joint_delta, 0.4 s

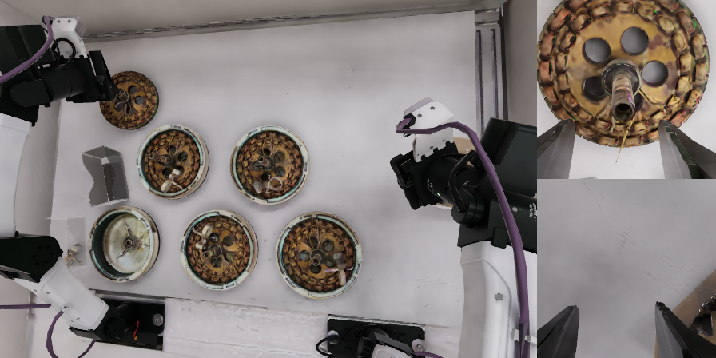R joints -17 94 77 -51 -26 -43, 351 -351 137, 43 32 -85, 54 -84 -5, 45. L joints -2 135 133 -55 -10 1, 554 307 135, 55 14 -83, 3 -99 -15, 49. Camera 292 -197 698, 9 19 -98, 2 -98 -19

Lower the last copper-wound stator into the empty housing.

R503476485520505511501 L500500500500500500501
